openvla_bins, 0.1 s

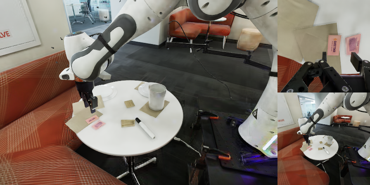R -235 75 747, -1 83 56, 69 42 -59, 50. Camera 566, 1 -82 -57

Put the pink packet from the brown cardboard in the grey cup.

128 128 128 128 128 128 152
